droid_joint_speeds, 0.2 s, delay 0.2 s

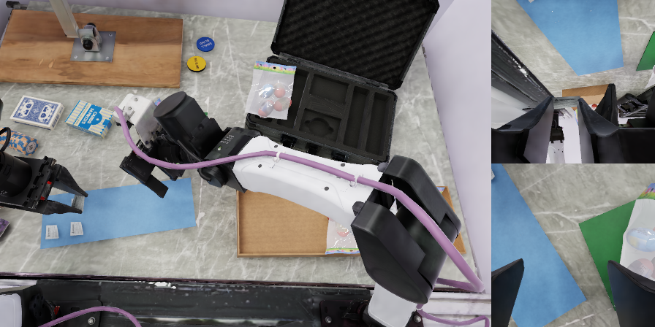R joints 53 113 78 -7 -12 -8, 287 125 87, 28 71 -64, 92 -38 -3, 87. L joints 7 75 56 -74 17 -71, 190 246 127, -1 -31 -95, 98 -20 6, 26. Camera 13 4 707, 41 -9 -91, 0 -100 9

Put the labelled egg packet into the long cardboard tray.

[-0.23, 0.14, 0.03, 0.00, 0.02, 0.00, 0.00, 0.09, 0.10, 0.16, -0.16, 0.11, 0.26, 0.77]
